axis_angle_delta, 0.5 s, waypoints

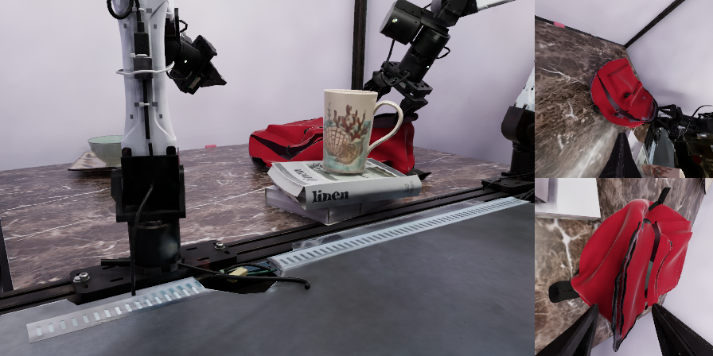R 211 -193 152, 53 13 -84, 83 15 54, 69. L 368 129 219, 31 -86 -41, -43 -51 75, 0. Camera -552 563 269, 83 -49 -25, -51 -86 -1

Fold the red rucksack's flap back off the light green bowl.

right position: 2.7 -0.6 -1.1; rotation: -0.39 0.77 -0.51 2.9; gripper: 7.0
left position: 0.0 0.0 0.0
